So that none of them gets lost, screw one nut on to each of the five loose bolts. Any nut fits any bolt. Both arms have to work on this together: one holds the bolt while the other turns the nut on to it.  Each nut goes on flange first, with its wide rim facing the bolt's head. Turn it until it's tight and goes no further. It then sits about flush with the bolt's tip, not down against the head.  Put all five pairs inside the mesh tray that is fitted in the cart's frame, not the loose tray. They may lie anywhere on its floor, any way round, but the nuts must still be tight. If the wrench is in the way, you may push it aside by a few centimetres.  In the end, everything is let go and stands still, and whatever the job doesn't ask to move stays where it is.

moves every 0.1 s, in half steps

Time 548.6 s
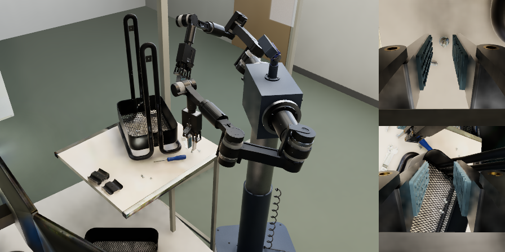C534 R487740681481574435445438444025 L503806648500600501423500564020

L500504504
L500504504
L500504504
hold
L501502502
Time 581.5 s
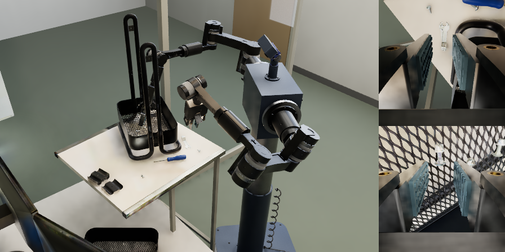C534 R436794682468590470488464407025 L503763633492589545407509465020

hold
R515456509
R531412515
R550410509495492502500
R565426498489486505500
R569430498486484504500
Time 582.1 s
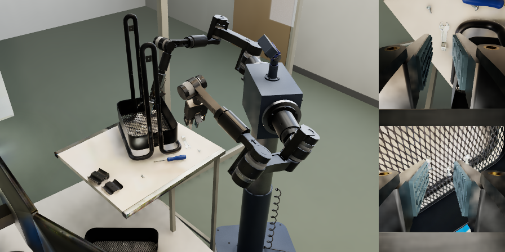C534 R448776683469588463495459409025 L503763633492589545407509465020

R570430500486484502500
R570430500487486501500
R569430498488484503500
R568430496486484504500
R569430498486484504500
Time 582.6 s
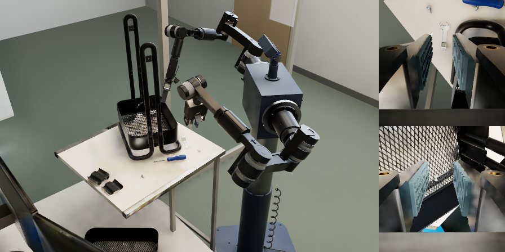C534 R466759682474582449508450414025 L503763633492589545407509465020

R569430498488484503500
R573430496487484501500
R571432497486484504500
R571430497486484504500
R539458500492492501500
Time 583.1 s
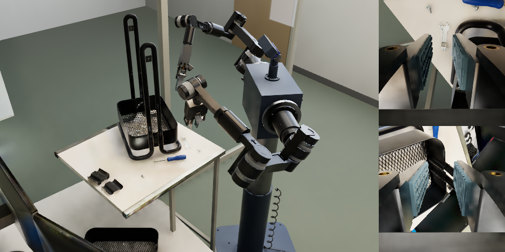C534 R486740681481574436523440423025 L503763633492589545407509465020

R509488500
hold
hold
L498506501497498499500
L492526508494496496500
L488550516486496493500
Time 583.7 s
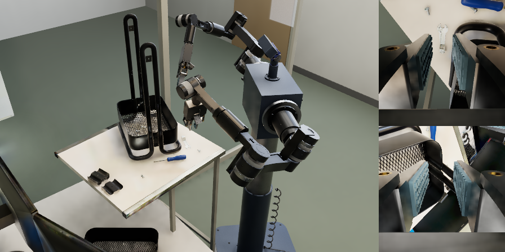C534 R486740681481574435523439424025 L502766634493591541407509463020

L487570525481494491500
L492584536476492491500
L499596542472492491500
L508600547472492491500
L518600551473492492500
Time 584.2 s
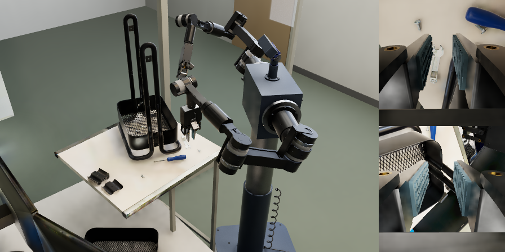C534 R486740681481574435523439424025 L501790644498598519412507453020

L528590549474494496500
L534580548477494497500
L533564540481494497500
L532546532486498498500
L521526519491500500500
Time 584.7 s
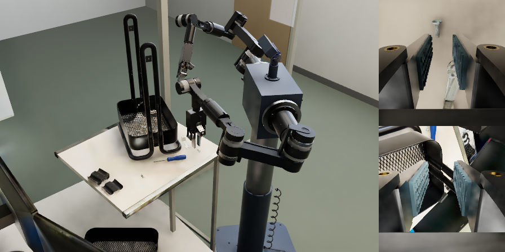C534 R486740681481574435523439424025 L508807654500600501415501448020

L508510508
hold
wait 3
L502502499
L500504500
L501506502
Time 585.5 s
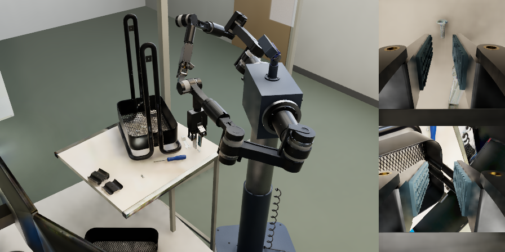C534 R486740681481574435523439424025 L509809654500600500415500448020

L501506502
L500504500
L500504500
L500506500
L500506500
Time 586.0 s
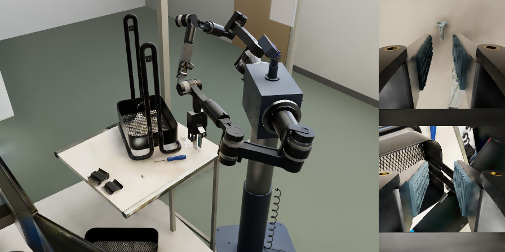C534 R486740681481574435523439424025 L509810654500600499415500448020

L500504500
L501504502
L500504500
L500506500
L500506500
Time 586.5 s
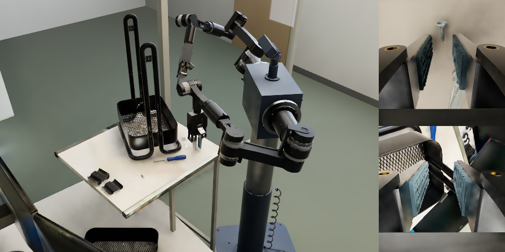C534 R486740681481574435523439424025 L509811654500600499415500448020

L500504500
L500504500
L502506499
L500506500
L500504500
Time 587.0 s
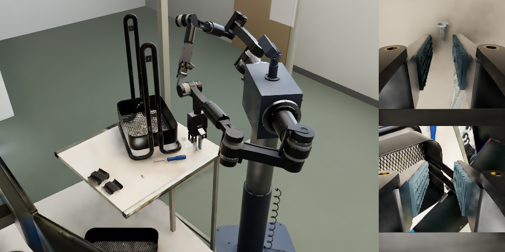C534 R486740681481574435523439424025 L509812654500600499415500448020

L503504501
L500504500
hold
L500504500
L500504500
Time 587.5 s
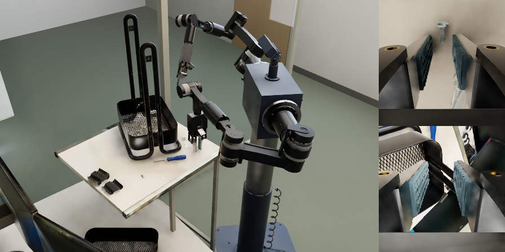C534 R486740681481574435523439424025 L509813654500600499415500448020

L500504500
L500500500
L500500500
L500500500
L500498500
L500496500
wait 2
L500500500500500500480
L500500500500500500479
L502500499500500500489
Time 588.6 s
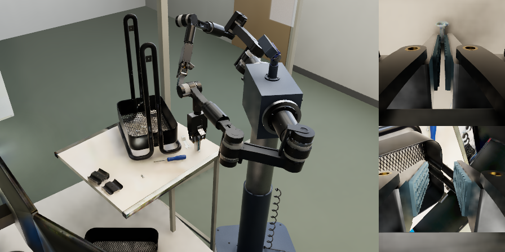C534 R486740681481574435523439424025 L509813654500600499415500448004

hold
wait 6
L500466500
L500430500
L497430488512494497497
L496438476525488493497
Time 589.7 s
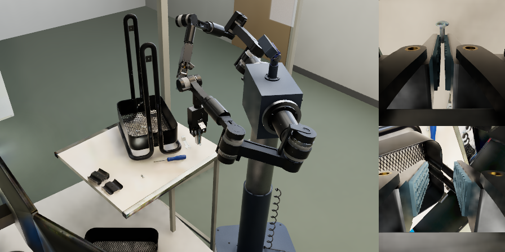C534 R486740681481574435523439424025 L510801653502600506416505446004

L493440468529486492497
L494442467526486491497
L494442467526486491497
L494440467529486492497
L495442469529486492497
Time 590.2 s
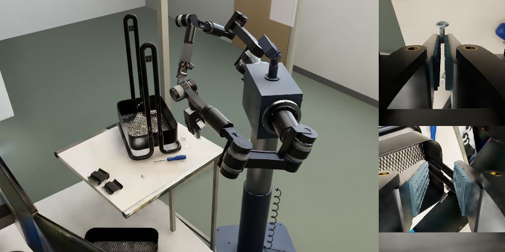C534 R486740681481574435523439424025 L509785645508594532425527440004

L495442469529486492497
L494440467529486492497
L492440466526486491497
L496466480520530515497
L498492495512572543497
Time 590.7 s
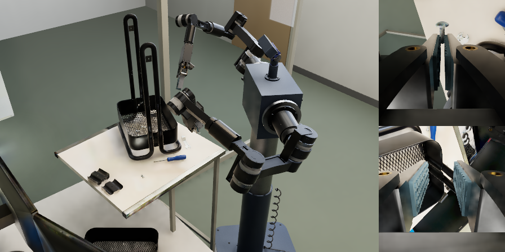C534 R486740681481574435523439424025 L508773638510585551417536457004

L500500500508578549497
L500500500510580548497
L500500500510580548497
L500500500508580549497
L500500500508580549497
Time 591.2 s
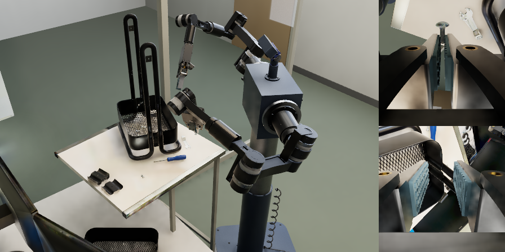C534 R486740681481574435523439424025 L508773638510585552407490534004

L499500498510580548497
L499500498510580548497
L500500500508580549497
L500500500508580549497
L500500500510580548497
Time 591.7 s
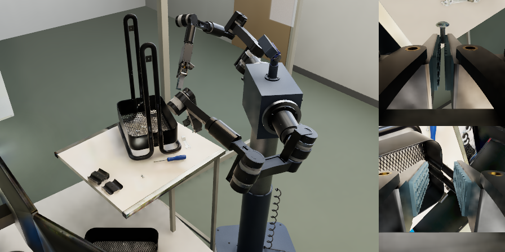C534 R486740681481574435523439424025 L508773638510585552473452583004

L500500500505542526497
L498502501500506504497
hold
hold
R502508490499498498500
R506530460494492492500
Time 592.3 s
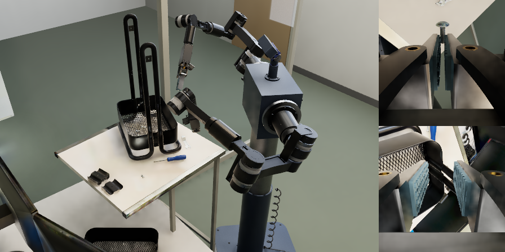C534 R487741679483574435523438425025 L508773638510585552485450585004

R511558425487486486500
R521580399482484479500
R532592383478484475500
R540592382475486474500
R545588388475490474500
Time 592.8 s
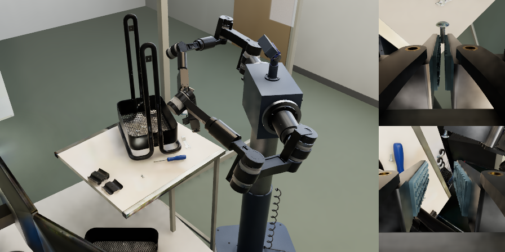C534 R494762651506561421519421441025 L508773638510585552485450585004

R543578405477494473500
R534558428482498479500
R523536457490500487500
R509514485498500495500
R503504497
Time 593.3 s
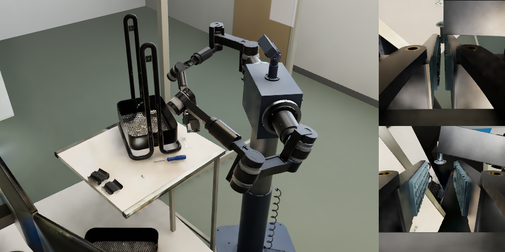C534 R500773638515550415510414451025 L508773638510585552485450585004

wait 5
R501502497
R503504497
R503502497
R503502497
R503504497
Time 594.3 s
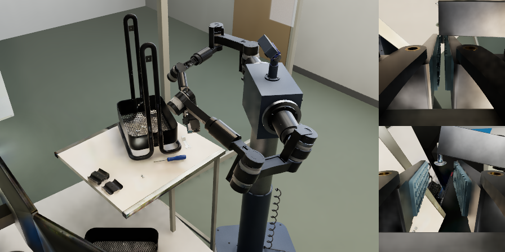C534 R500774637515550415510414451025 L508773638510585552485450585004

R503504497
R503502497
R501502497
R501504497
R503504497
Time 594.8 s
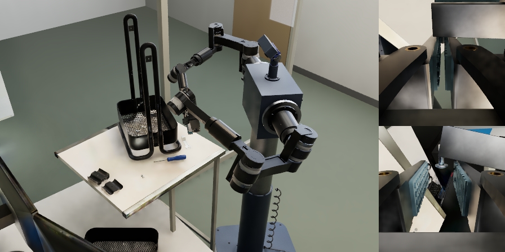C534 R501774636515550415510414451025 L508773638510585552485450585004

R503502497
hold
R500500500500500500475
R500500500500500500475
R502500499500500500485
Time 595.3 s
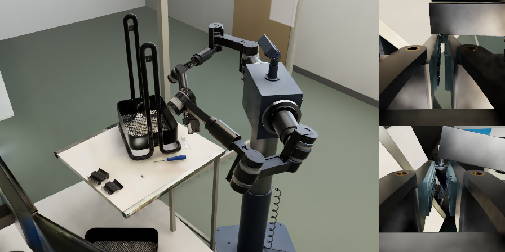C534 R501774636515550415510414451011 L508773638510585552485450585004

R500500500500500500490
R500500500500500500490
R500500500500500500490
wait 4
L500500500500500500518
L500500500500500500518
L500500500500500500516
L500500500500500500505
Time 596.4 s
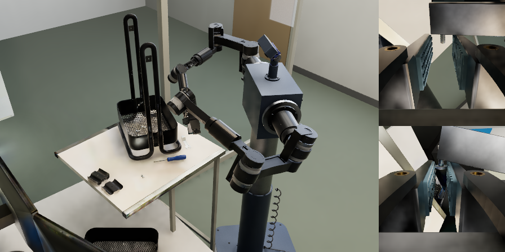C534 R501774636515550415510414450011 L508773638510585552485450585020

hold
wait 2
L497474484
L495448469
L495464478496460476500
L498492495492420451500
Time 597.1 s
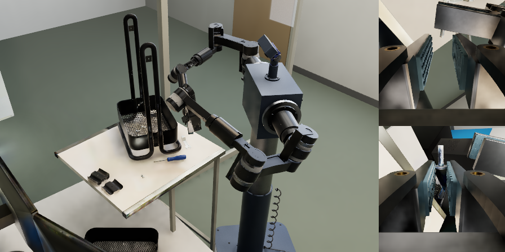C534 R501774636515550415510414450011 L507766635510585552460456580020

L500500500490412448500
L500500500489410446500
L500500500489412446500
L500500500490412448500
L500500500494452472500
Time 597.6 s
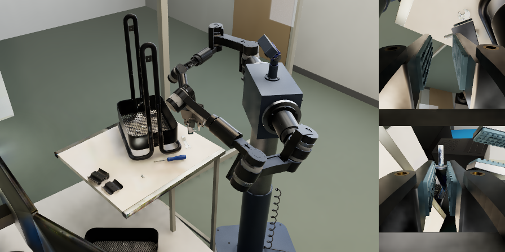C534 R501774636515550415510414450011 L507766635510585552403497524020

L502500499500492496500
hold
hold
R492480527504508500490
R482458554511516500490
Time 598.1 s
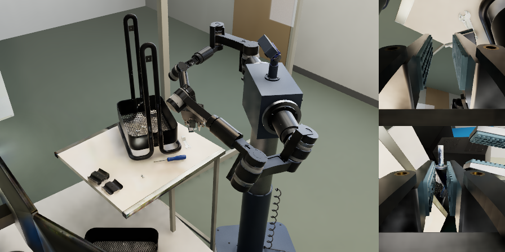C534 R500772639512552416507415448011 L508766634510585552402499520020

R477450562512516501490
R476450565512516501490
R486470537510536463490
R495492509505554428490
R500500500505556421490
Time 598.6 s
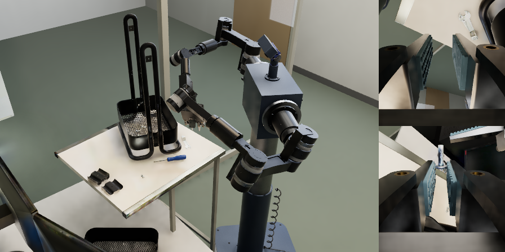C534 R497764649504558418458427446011 L508766634510585552402499520020

R500500500504558420490
R500498500504558420490
R502500499505556421490
R498500501505556421490
R500500500504556420490
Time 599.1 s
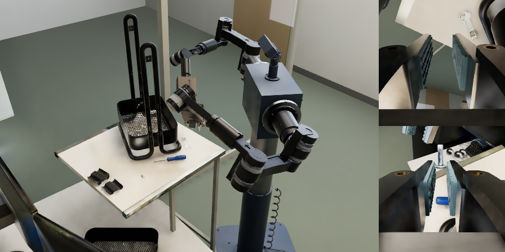C534 R497764649504558418403481482011 L508766634510585552402499520020

R500500500503530457490
R500500500501506493490
hold
hold
hold
L491502500498498501500
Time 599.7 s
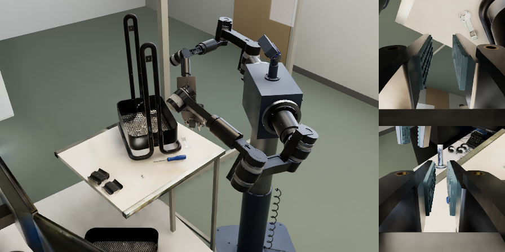C534 R497764649504558419400501496011 L507766634510585552402499520020

L466508497497492499500
L437518495495484498500
L408530490493476499500
L388540484490470498500
L378550475489466496500
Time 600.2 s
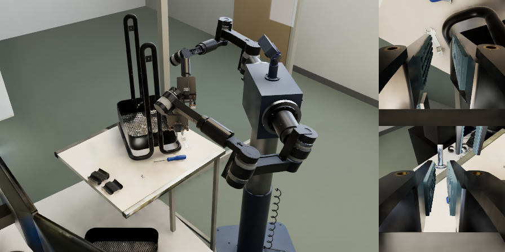C534 R497764649504558419400501496011 L484773631500588548400501499020

L374560468488462497500
L377570458485458496500
L387576451485460496500
L397580445485460496500
L415580441484460494500
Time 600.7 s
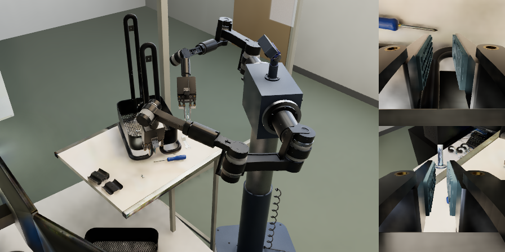C534 R497764649504558419400501496011 L456791619489593534407502464020

L435578441484464494500
L452570447485470496500
L466560454487474495500
L481544467489482496500
L490524478495490498500
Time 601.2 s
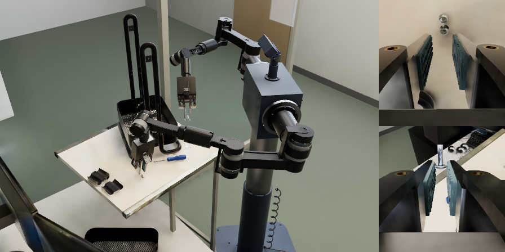C534 R497764649504558419400501496011 L443808606486597518420500440020

L498508495
hold
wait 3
L500502500
L499504498
L499506498
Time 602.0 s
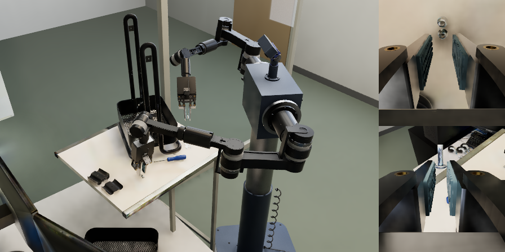C534 R497764649504558419400501496011 L443809605486597518421500439020

L501506497
L502504499
L499504498
L499504498
L500504500
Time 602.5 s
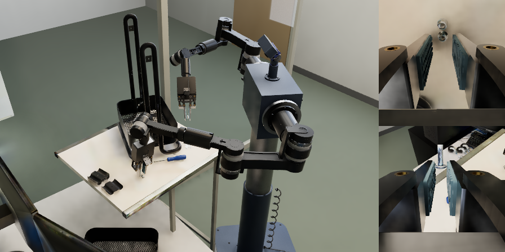C534 R497764649504558419400501496011 L443810605486597518421500439020

L500506500
L500506500
L500506500
L500504500
L500504500
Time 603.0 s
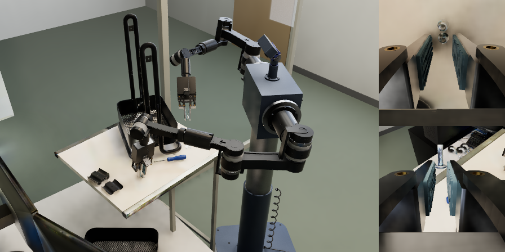C534 R497764649504558419400501496011 L443811605486597518421500439020

hold
L500504500
L499504498
L499504498
hold
L500500500
hold
L500498500
L501496497
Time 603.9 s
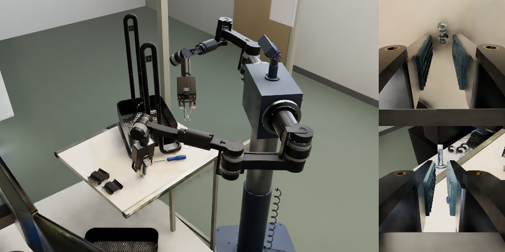C534 R497764649504558419400501496011 L443812605486597518421500439020

L502498499
hold
L499500498500500500480
L499500498500500500480
L500500500500500500489
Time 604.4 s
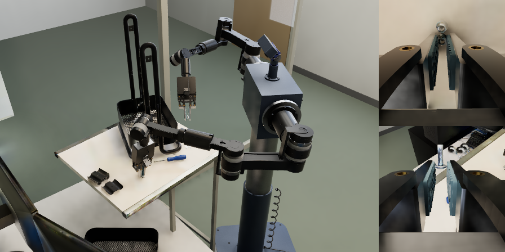C534 R497764649504558419400501496011 L443812605486597518421500439008

L500500500500500500492
L500500500500500500492
L500500500500500500492
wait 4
L500466500
L500432500
L498454501508454492492
L499488503512408484492
